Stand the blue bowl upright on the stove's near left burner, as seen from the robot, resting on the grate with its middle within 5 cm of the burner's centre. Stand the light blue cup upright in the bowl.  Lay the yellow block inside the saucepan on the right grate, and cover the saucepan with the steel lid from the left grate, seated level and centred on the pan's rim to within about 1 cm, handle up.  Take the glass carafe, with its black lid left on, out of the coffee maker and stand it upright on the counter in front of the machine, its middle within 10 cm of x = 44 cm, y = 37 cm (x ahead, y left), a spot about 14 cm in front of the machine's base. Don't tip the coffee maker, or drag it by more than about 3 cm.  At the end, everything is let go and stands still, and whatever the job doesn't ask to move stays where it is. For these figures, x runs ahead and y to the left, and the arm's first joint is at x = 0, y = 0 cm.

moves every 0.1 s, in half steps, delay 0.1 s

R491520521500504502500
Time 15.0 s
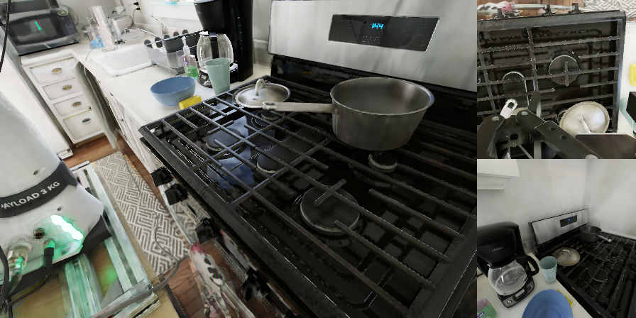C538 R467499371492599512445486582088e369440302

R480540539500510504500
R473558560502514504492
R470566572502516504492
R470568576502518504488
R470568576502520504495
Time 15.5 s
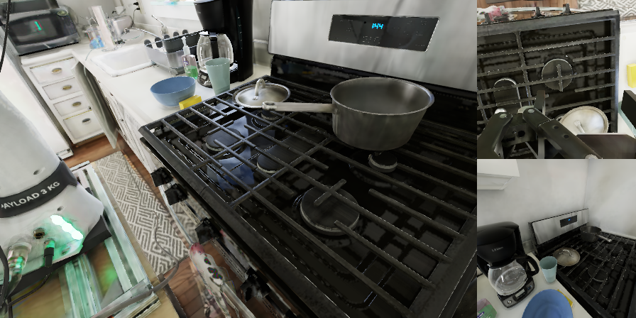C538 R463507378490599512450485585080e370439303

R470566574504520504492
R472564574504520504500
R472564574504520504492
R472564574504520504500
R470564576504520506492
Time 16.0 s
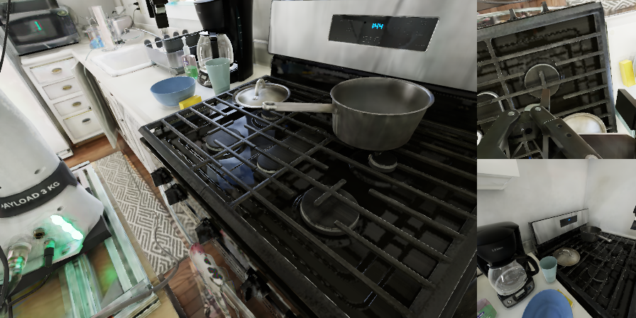C538 R457519391489598514460483590068e372437306

R470564576504520506500
R470564576502520506492
R470564576502518506500
R470564576502518506492
R470564578502520506500
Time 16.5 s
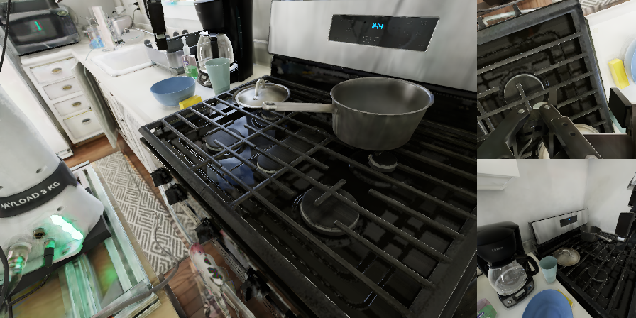C538 R451531404487598516470480593057e377434311

R472564578502520504493
R472564578502520504500
R470564578502520506492
R470564578502520506495
R470564578504520506494
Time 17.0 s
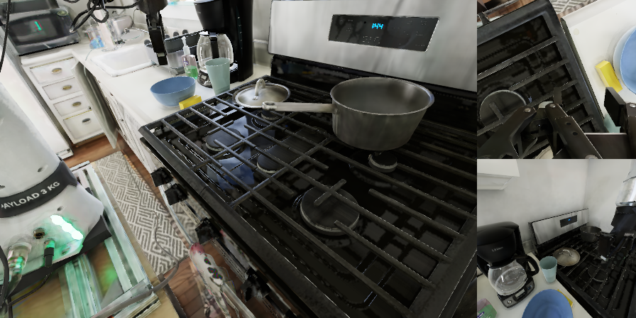C538 R445543417486597518480479596047e384431319

R471564580504520506500
R471564580502520508500
R471564580502520508500
R471564584502520508500
R473564588502520508500
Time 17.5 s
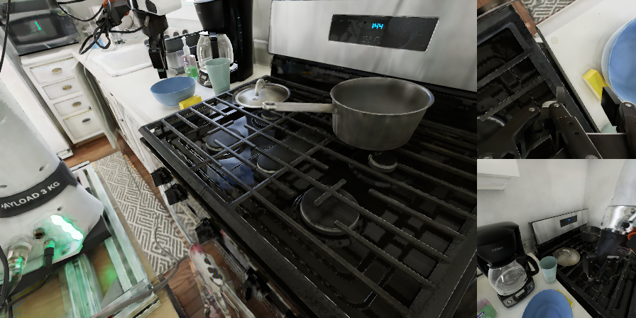C538 R438555428485597521491477597043e393430330

R473562586502518508500
R477558579502516508500
R482548569504514506500
R487540559504512504500
R491534549502508504500
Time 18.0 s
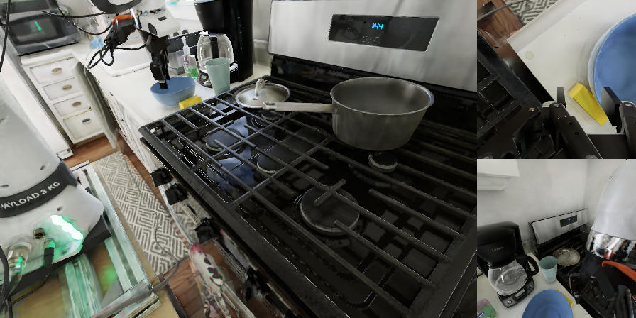C538 R433566439484596523500477597043e402430343

R492528543502506504500
R494522536502506502500
R494518534504506502500
R494514530
R494514528
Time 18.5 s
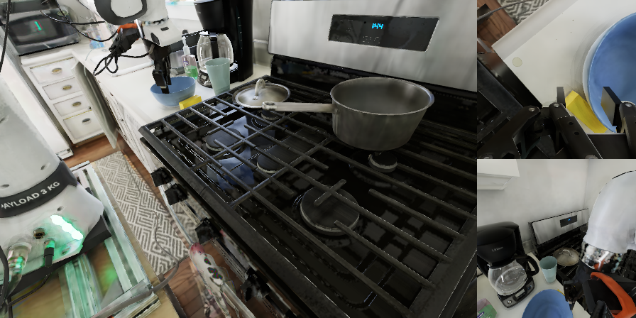C538 R432571443483596523502477597043e407432349

R494512528
R496512528
R497506524
R499502522
R499500520
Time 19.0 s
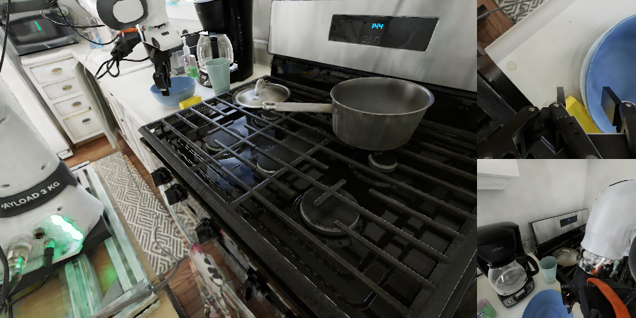C538 R431574445483596523502477597043e409433352

R499498518
R499496516
R499496516
R499498514
R499498510
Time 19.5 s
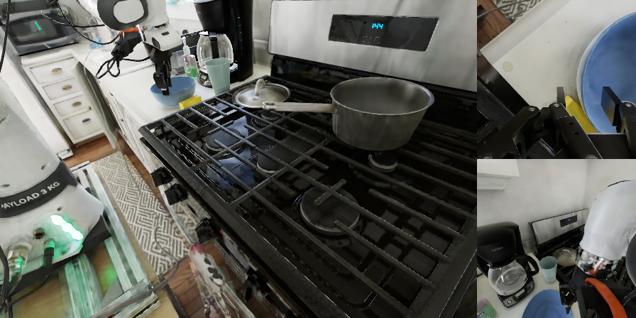C538 R431573447483596524503476597043e409433352

R500500504
hold
hold
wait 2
R496528504
R491554511
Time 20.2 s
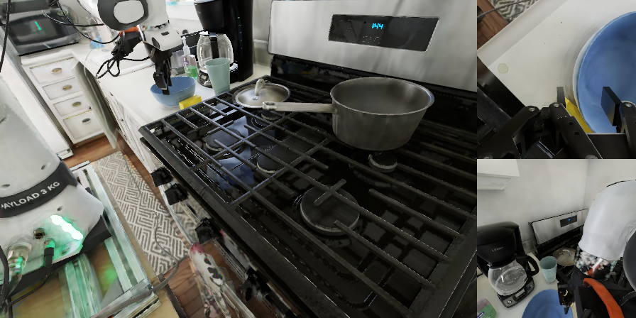C538 R431574448483595525504475597043e410434353

R489556511
R488552509
R493540510
R499522510
R500510508
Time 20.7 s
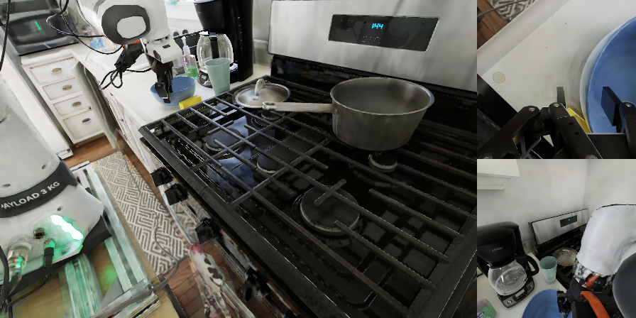C538 R429582449484596525505476597043e414436359

R500502506
hold
R500498502500496500460
R500500500500496500460
R500500498500498500460
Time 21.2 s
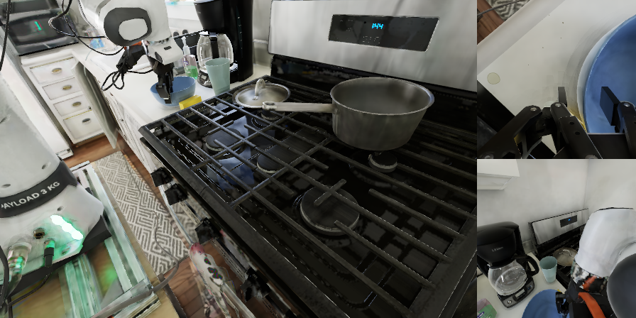C538 R429583450484595525505475597036e415437361

R500500496500498500470
R500500496498500500480
R500500496498500500490
hold
hold
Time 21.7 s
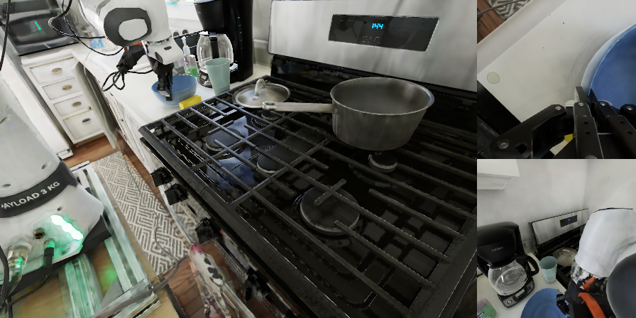C538 R429583450483595525504475597004e415437361

hold
hold
hold
hold
hold
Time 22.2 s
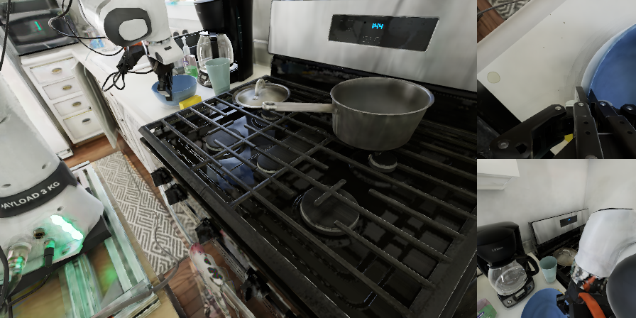C538 R429583450483595525503475597004e415437360

R500454498
R500408498
R500410500
R498426498
R494458494
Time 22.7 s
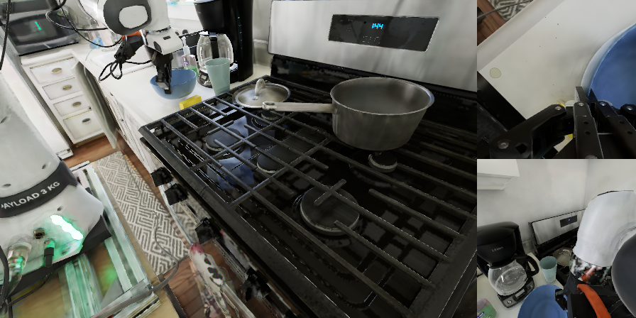C538 R430575450483596524504476597004e412435356

R493484490
R495498488
R497502488
R498500492
R498496496
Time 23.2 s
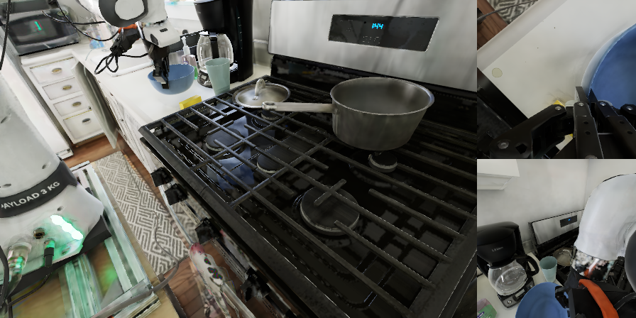C538 R429572450483596524504476597004e409434353

R500494498
R500494500
R500496500
hold
hold
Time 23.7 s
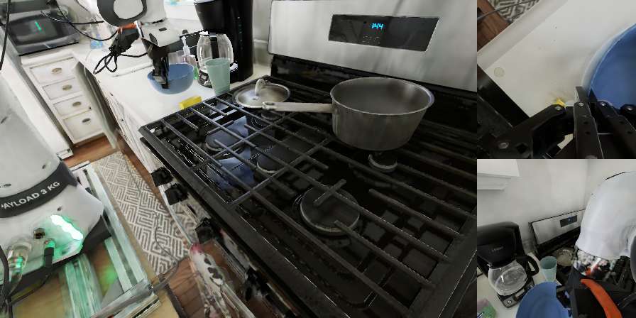C538 R429571449483596524504476597004e408433352

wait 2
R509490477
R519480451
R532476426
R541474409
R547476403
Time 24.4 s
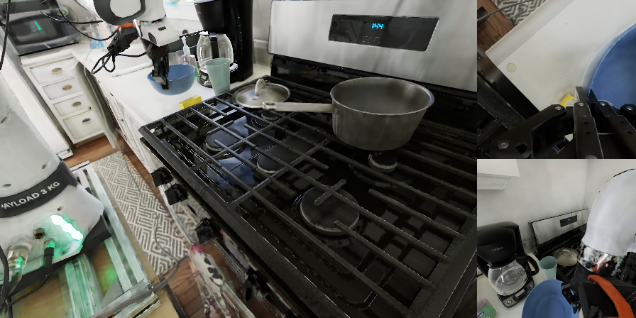C538 R431570444484596524505477597004e406432348

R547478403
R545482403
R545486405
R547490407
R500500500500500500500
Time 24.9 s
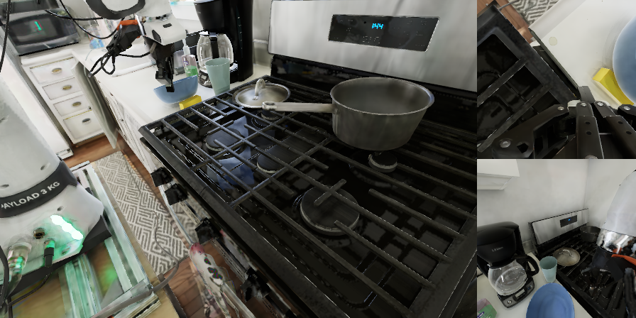C538 R441567427485596523505477597000e401430338

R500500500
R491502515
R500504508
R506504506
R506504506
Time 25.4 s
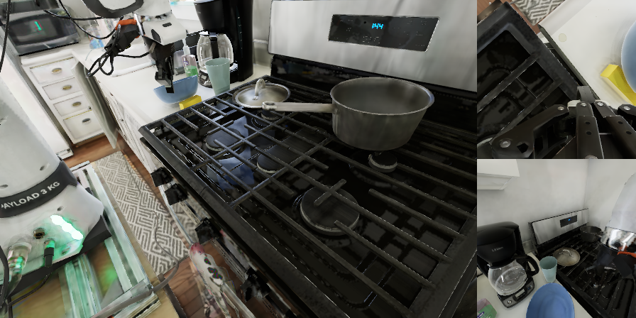C538 R441567424485596523505477597000e399429336

R506488528494488492515
R507472548485474485515
R504460572481464479527
R503458588477460479517
R504466596475460479527
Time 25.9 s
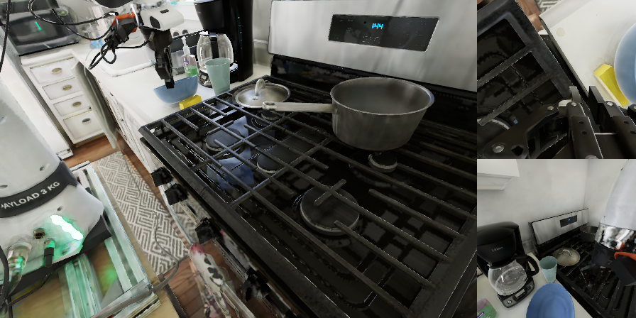C538 R441562429492599515490484598019e399430337

R506476598475460481521
R508492576481472489511
R508506574484476493500
R510516568484478493500
R508518566484480493500
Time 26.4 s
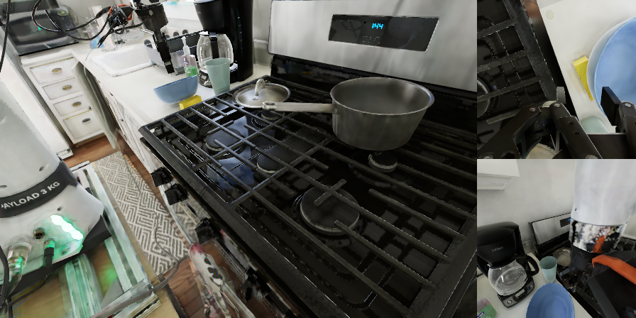C538 R440556442504600503468499595042e402431343

R503516554488486499500
R502526540492492502500
R501532526496496504500
R503534518
R503534516
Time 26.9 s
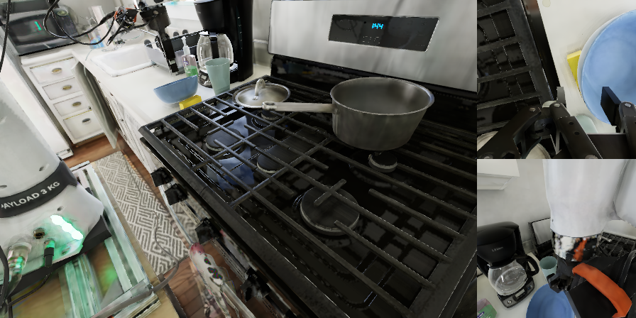C538 R441559447507600498462505592042e408432350

R503532518
R503532520
R505532522
R505530522
R505524522
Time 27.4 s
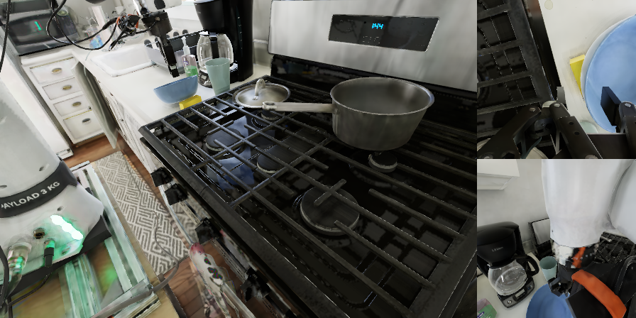C538 R441562447507600496462507592042e409433352

R505520522
R505516522
R505514522
R505512522
R505512522
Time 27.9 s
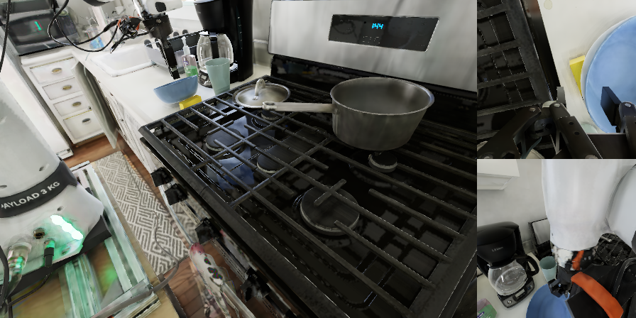C538 R441563447507600496462506592042e410434353

R505512518
R503510512
R502506508
hold
hold
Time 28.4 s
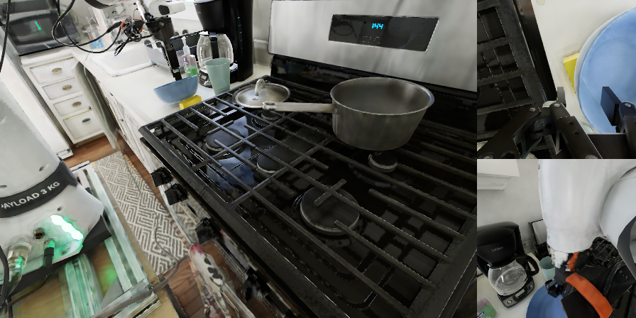C538 R441565449506600497461505592042e412435355

R500496498
R500496496
R500496496
R500496496
R500496496
R500496496
R500496496
R500496496
R500526492502498496500
R497554488504496494500
R495556488
R493558490
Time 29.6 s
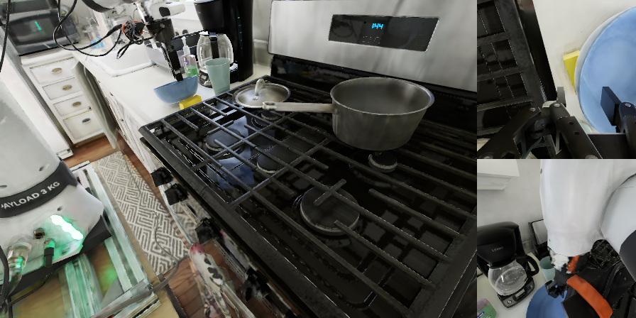C538 R442567449508600498459505591042e413435355

R496552496
R498538502
R496528502
R494520502
R494514502
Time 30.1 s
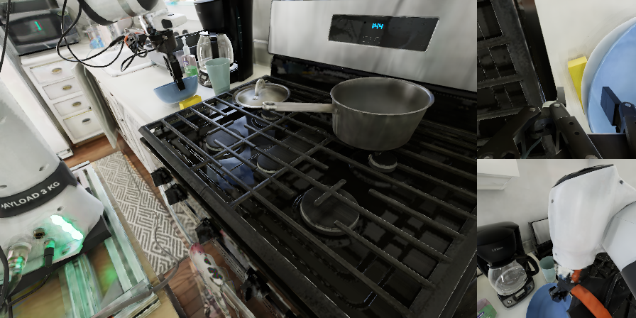C538 R442573448509600499458505591042e415436358

R494512502500504502460
R494512502500504502460
R494512502500504502460
R496510504500502500471
R496506502500502500481
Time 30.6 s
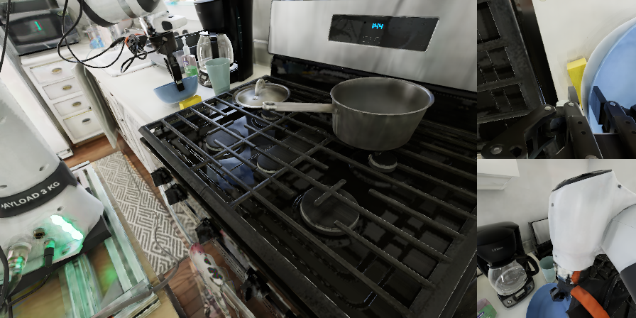C538 R442575448508600499460504591015e416437358

R498502502500500500491
R500498502500500500495
R502498502500500500495
R502498502500500500495
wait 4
R500468502510500507495
R500438502521500515495
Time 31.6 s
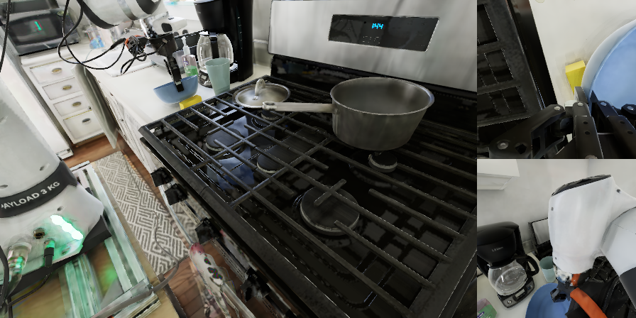C538 R441575448508600499461504592006e416437358

R500428500531498524495
R503426490540496526495
R503444478533496518495
R500464472523496511495
R496480472512496503495
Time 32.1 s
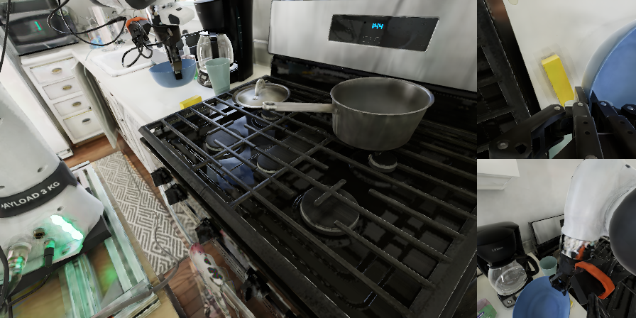C538 R442566452492598518463480591006e412434352

R493490478508496502495
R493494482
R495496484
R497494484
R499494486
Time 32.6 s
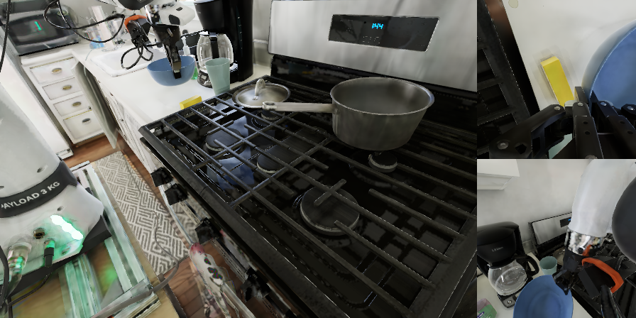C538 R441565451490597522463476590006e410433350

R499494486
R499494490
R500496494
hold
hold
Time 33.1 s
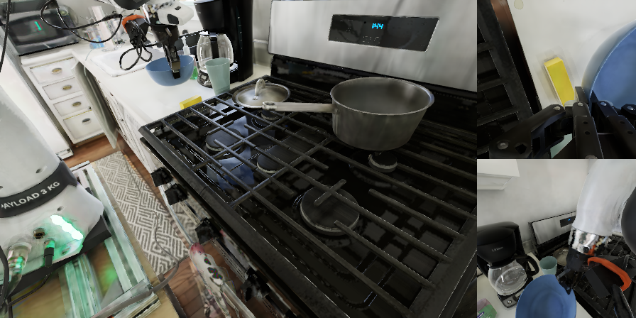C538 R441564449490597522462476589006e408432348

hold
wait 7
R508504473
R515504445
R525504418
R534500402
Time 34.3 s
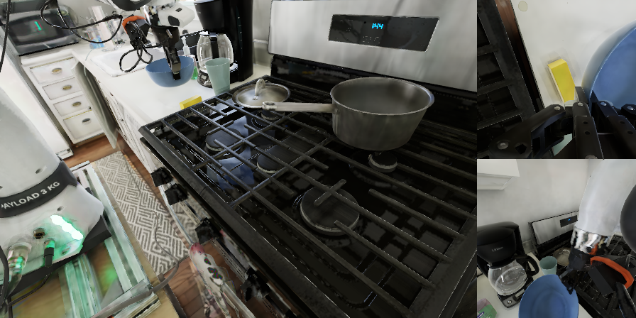C538 R442565446489597523462475589006e407432347

R538494396
R538490394
R536488396
R536488398
R536488400
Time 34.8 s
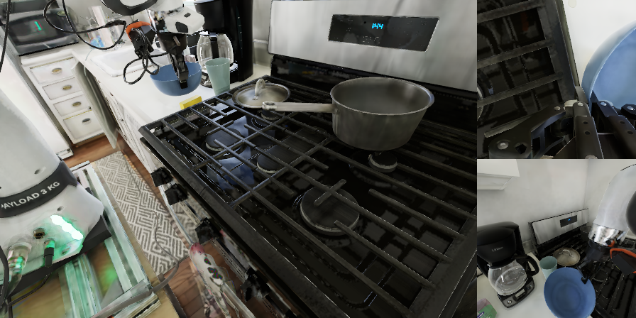C538 R451566429490597523463475589006e403430341

R536488400
R536488402
R537488404
R537490408
R537490410
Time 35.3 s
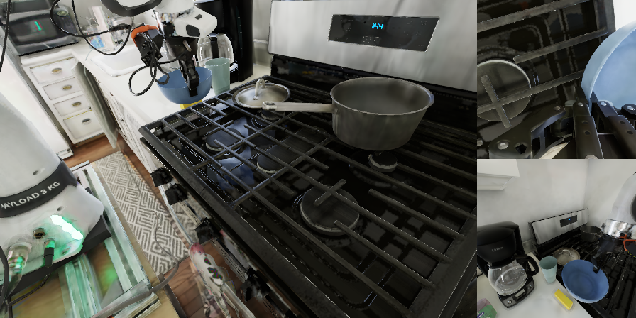C538 R461566412492597523462476589006e400429336

R539492412
R541492413
R545494413
R545496413
R547498415496496502495
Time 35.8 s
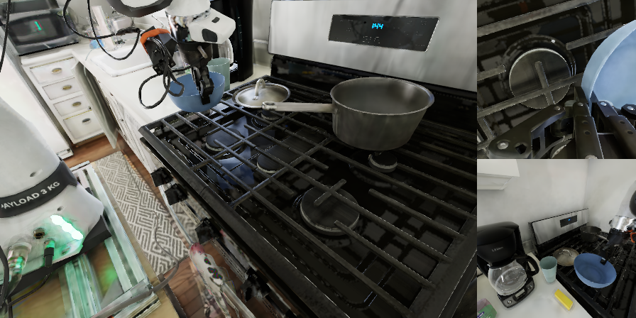C538 R472567397492597524463475590006e400429333

R547502419496496504495
R529502442496496504495
R527506450496496506495
R526510458496496506495
R528512462496496506495
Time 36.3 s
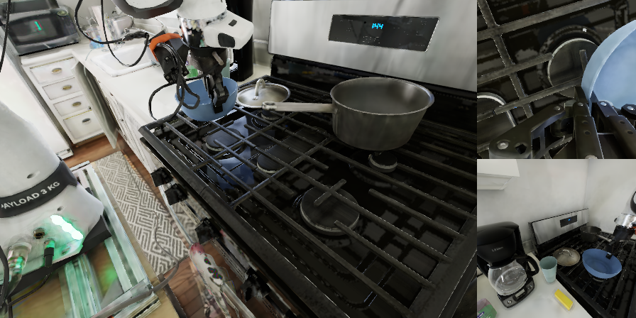C538 R480567385494597523463476590006e402429331

R526512468498496506495
R523516477498496506495
R517520485498496506495
R513522489498496506495
R514522493
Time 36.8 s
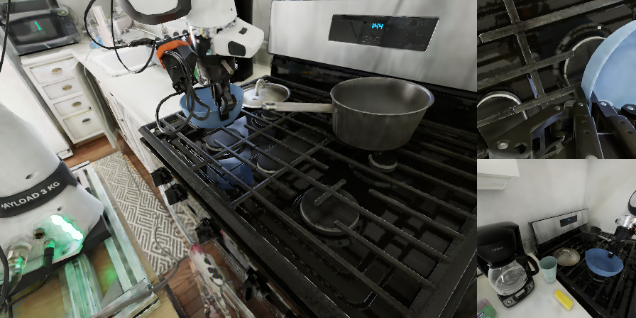C538 R483570380492597523463476590006e406429332

R516520493
R518520495
R518518495
R516516495
R514510497
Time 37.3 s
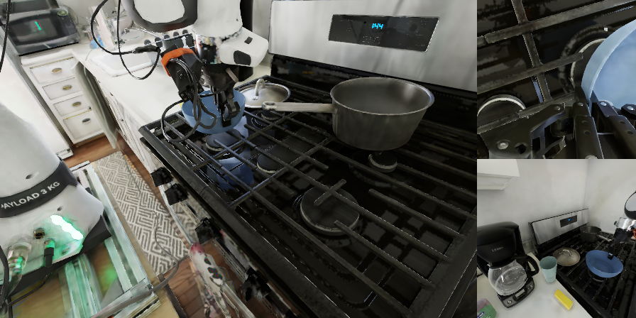C538 R484573378491597522462476589006e410430334

R512506499
R512502501
R510502501
R510500501
R508502502
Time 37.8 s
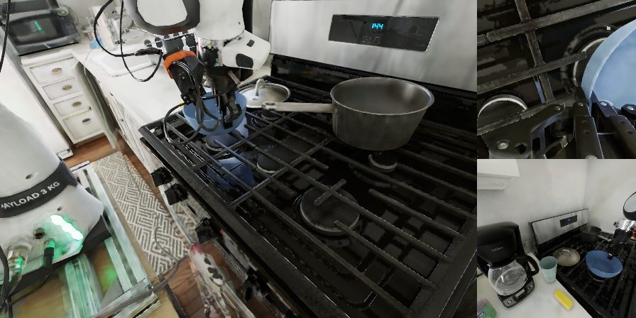C538 R485574378491597522462476589006e411430334

R506502502
hold
hold
R496500502
R494500500
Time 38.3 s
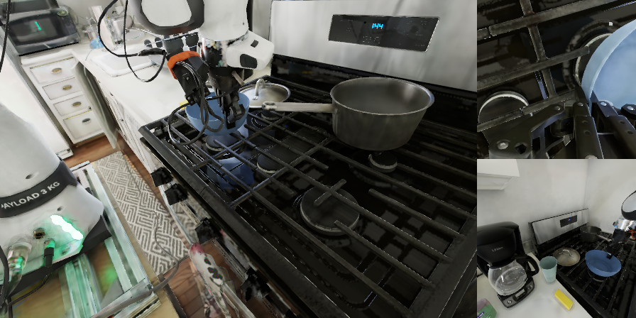C538 R486575378491597522462476589006e413430335

R494500500
R494500500
R494500500
R494500500
R494500500
R494500500500500500537
R494500500500500500537
R494500500500500500535
R496500498500500500525
R498498498500500500516
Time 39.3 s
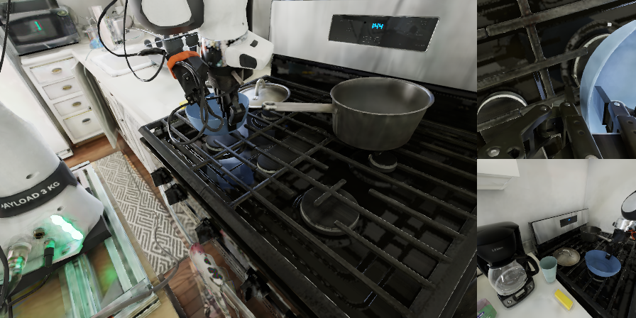C538 R486575379490597522462476589031e413430335

R498498498500500500507
hold
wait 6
R504452494
R507408490498500498500
R507396514
